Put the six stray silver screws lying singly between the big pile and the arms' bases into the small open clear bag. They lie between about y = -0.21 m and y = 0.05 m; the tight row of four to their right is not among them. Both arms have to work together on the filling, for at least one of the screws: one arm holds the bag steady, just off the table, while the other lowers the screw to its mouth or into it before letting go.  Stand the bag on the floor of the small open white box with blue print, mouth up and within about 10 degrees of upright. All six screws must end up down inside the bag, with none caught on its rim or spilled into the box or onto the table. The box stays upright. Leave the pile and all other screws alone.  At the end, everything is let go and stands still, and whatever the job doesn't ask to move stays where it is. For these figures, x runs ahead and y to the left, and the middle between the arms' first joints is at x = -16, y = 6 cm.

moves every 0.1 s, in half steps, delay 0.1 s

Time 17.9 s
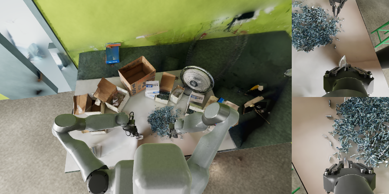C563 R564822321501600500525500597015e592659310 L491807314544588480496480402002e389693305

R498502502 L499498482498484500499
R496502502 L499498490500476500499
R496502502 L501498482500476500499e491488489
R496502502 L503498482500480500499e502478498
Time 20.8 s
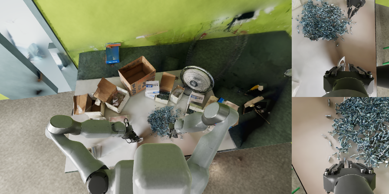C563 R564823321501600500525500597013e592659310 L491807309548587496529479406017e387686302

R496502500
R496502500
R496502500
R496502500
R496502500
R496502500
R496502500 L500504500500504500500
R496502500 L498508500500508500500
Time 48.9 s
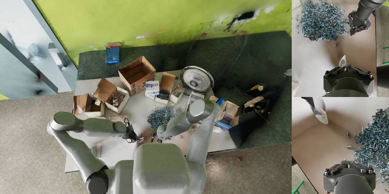C563 R533821310500600499539501592002e578665319 L491807309548588495529479406001e391681305

R439448509506486521499
R429456505504486520499
R431460509507488519499e499476486
R429462507507486519499e497478490
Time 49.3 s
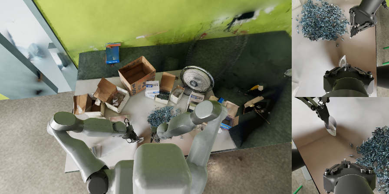C563 R522811311488599502532502595002e581659315 L491807309548588495529479406001e391681305

R434462503505484518499
R431462505507484519499
R435466505507486519499
R432474503505488516499
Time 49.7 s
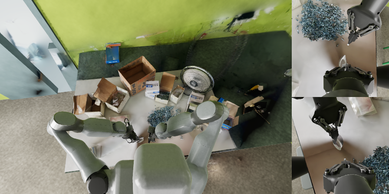C563 R508805312475597504521502598002e581656313 L491807309548588495529479406001e391681305

R436482503503490514499
R442488504503490512499e501520512
R460492501503492508499e505520510
R466498501501494508499
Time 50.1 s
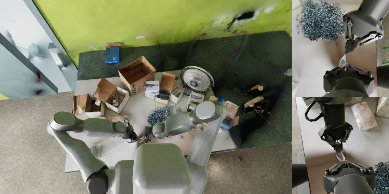C563 R497801313465594504514501599002e581658315 L491807309548588495529479406001e391681305

R470502502501494508499
R478504502502494506499
R488508499
R494512500
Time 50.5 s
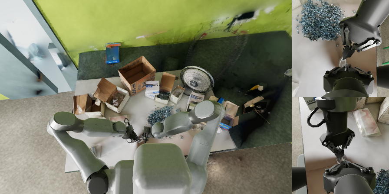C563 R492802313461592504511500599002e581662316 L491807309548588495529479406001e391681305

R496512500e509522509
R498512500502498502499e512524507
R494508500
R498510500
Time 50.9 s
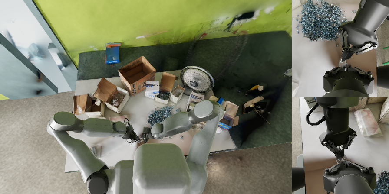C563 R491804313460592504510500600002e581665318 L491807309548588495529479406001e391681305

R500510500
R500508502
hold
Re508506501
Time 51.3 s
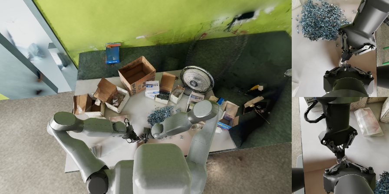C563 R491806313460591504510500600002e581667319 L491807309548588495529479406001e391681305

Re508506501
hold
hold
hold
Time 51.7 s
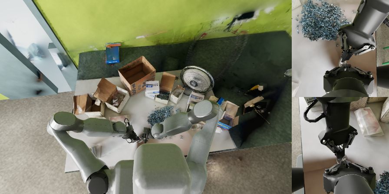C563 R491806313460592504510500600002e582667319 L491807309548588495529479406001e391681305

R500498500500500500514
R500498500500500500513
R502482500500500500510
R506466500
R518470501500500496500
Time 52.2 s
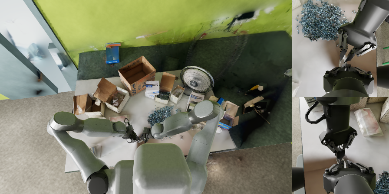C563 R491804313460592504510500600013e583666318 L491807309548588495529479406001e391681305

R528482500499498492500
R550496498499496488500
R568506501499498486500
R574510498499498488500
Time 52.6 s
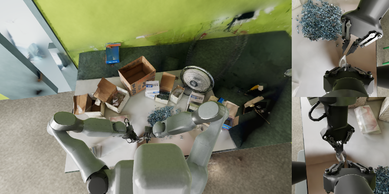C563 R499801313466594503508500600013e585661314 L491807309548588495529479406001e391681305

R572516500499498486500
R576522498499498484500e493478489
R574524498499496484500e485476493
R576524498497496484500
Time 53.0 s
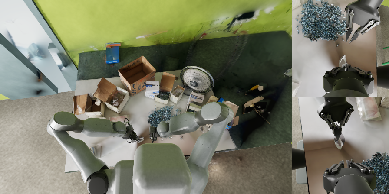C563 R513805314475597502506499600013e587657312 L491807309548588495529479406001e391681305

R574524498497498484500
R574526502499498484500
R546516498499498492500
R546516498499498490500e480488500
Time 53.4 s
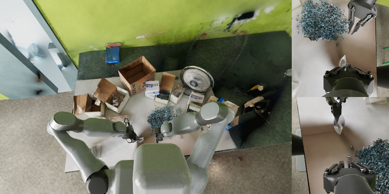C563 R526810314485599501503500600013e585655311 L491807309548588495529479406001e391681305

R560520501499498488500e476488502
R572524500499496484500
R548514500499498490500
R538516497499498492500
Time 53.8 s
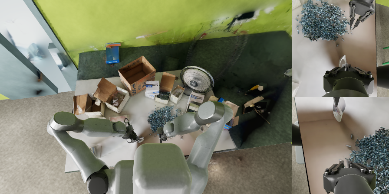C563 R537813314492600500501500600013e583654311 L491807309548588495529479406001e391681305

R540520499499498490500
R540520497499498490500
R526512498500500494500
R514516497
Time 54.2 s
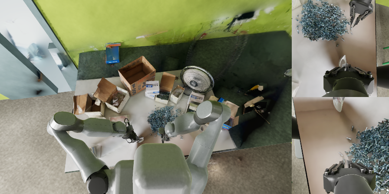C563 R543816314498600500500500600013e581655313 L491807309548588495529479406001e391681305

R508522495498500498500
R506522494
R504518496
R504514496
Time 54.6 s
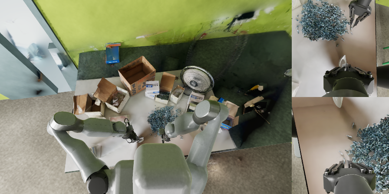C563 R545819314499600500500500600013e581658314 L491807309548588495529479406001e391681305

R504514496498500498500
R504514498
R504512498
R502510496
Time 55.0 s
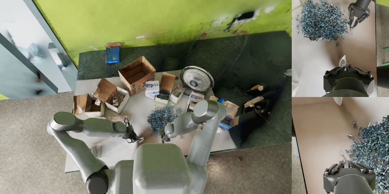C563 R545822314500600500500500600013e580660316 L491807309548588495529479406001e391681305

R502508496
R502504498
hold
hold
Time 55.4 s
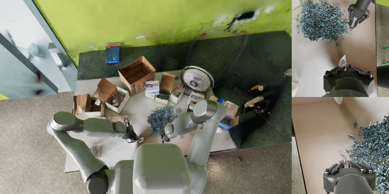C563 R545823314500600500500500600013e580661316 L491807309548588495529479406001e391681305

R502502498500500498486
R502504498500500498487
R500504498500500500493
hold
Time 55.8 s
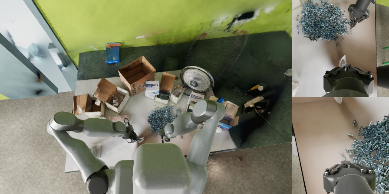C563 R546823314500600500499500600002e580661316 L491807309548588495529479406001e391681305

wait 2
R496476498
R490450497500500504499
R468446494501500510499
R446458494501500514499
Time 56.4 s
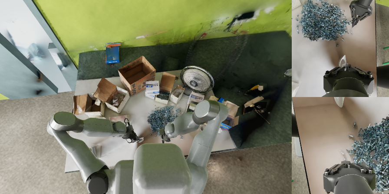C563 R544818313498600499499501600002e581657314 L491807309548588495529479406001e391681305

R433468491499500514499
R428472494501500514499
R426474492501500514499
R428474494501500514499
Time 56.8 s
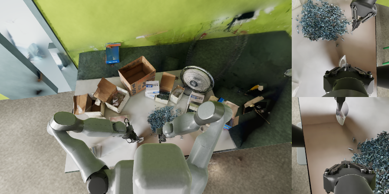C563 R531811312489599500500500600002e582654311 L491807309548588495529479406001e391681305

R426472500501500516499
R427472504501498516499
R456482503499500510499
R455482507499500510499
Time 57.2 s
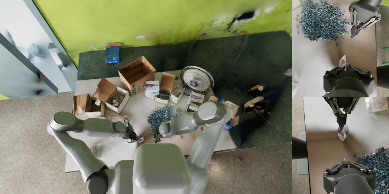C563 R518807312479598500499500600002e582653311 L491807309548588495529479406001e391681305

R439478505501500512499
R427474508501500514499
R456486503499500508499e508512505
R454490502499500510499e505518510
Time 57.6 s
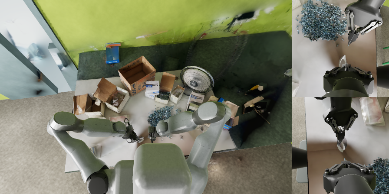C563 R507802313471596500499500600002e582654312 L491807309548588495529479406001e391681305

R442492500499500512499
R440490501501500512499
R454494498499500508499
R464500497500500506499
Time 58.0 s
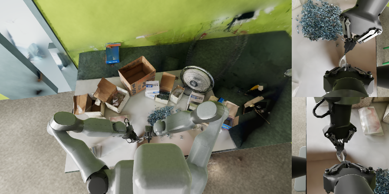C563 R497801313464593500499500600002e582657314 L491807309548588495529479406001e391681305

R468504498500500506499e503528514
R474506496500500506499e509528513
R486510499
R494512500
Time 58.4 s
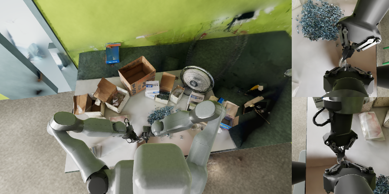C563 R491801313461592500499500600002e581661316 L491807309548588495529479406001e391681305

R496514500
R498514498
R498512498e508520507
R500512498e510520507
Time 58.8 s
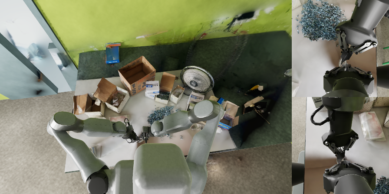C563 R491804313460592500499500600002e581664317 L491807309548588495529479406001e391681305

R496512500
R498508500
hold
hold
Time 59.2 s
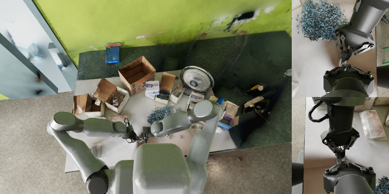C563 R490805313460592500499500600002e582666318 L491807309548588495529479406001e391681305

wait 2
R500500500500500502514
R500500500500500502513
R506484498500498500510
R510466499500496498500
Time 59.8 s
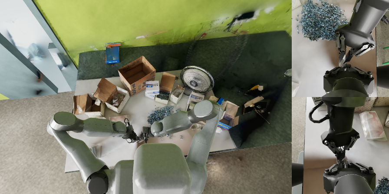C563 R490805313460591500499500600012e582666318 L491807309548588495529479406001e391681305

R518468501502490494500
R524480504504486494500
R546496502505482490500
R568506497505478488500
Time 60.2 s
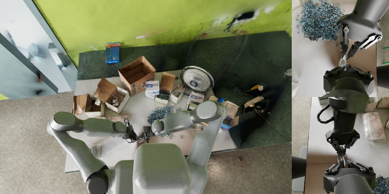C563 R494801313463593498490499600013e583660315 L491807309548588495529479406001e391681305

R562508499505482490500
R556512498505480488500
R558518498507472485500
R566524497507470483500
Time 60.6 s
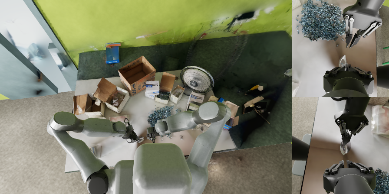C563 R506803312472596496474496597013e583656312 L491807309548588495529479406001e391681305

R571528495505470484500
R548520496503480490500e502500500
R550520496503482488500e504504502
R559524494505476486500
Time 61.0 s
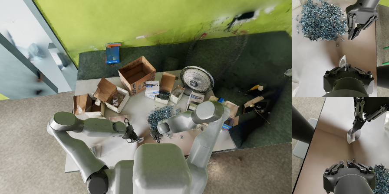C563 R518808312482598496456496590013e580654312 L491807309548588495529479406001e391681305

R549520494503482490500
R549520490503482490500
R559524494505476486500
R549520492503480488500e506510504
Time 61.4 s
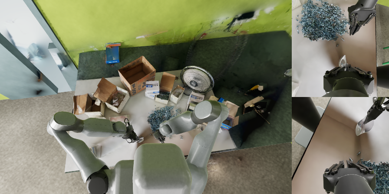C563 R528812312490599498443496582013e579654313 L491807309548588495529479406001e391681305

R539520493503482490500e512518507
R533520492501484492500
R529518492501488492500
R518520495500492494500
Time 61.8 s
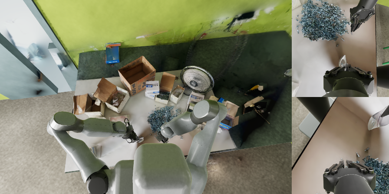C563 R536816311497600499433499574013e578656314 L491807309548588495529479406001e391681305

R510522497500494498500e511528513
R506522498e517530511
R502518496500500500500
R502514498
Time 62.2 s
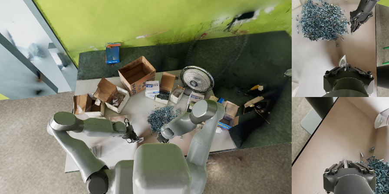C563 R538820311499600500430500571013e578660316 L491807309548588495529479406001e391681305

R500512500
R502512500500498498500
R502512500
R502510500e512518505
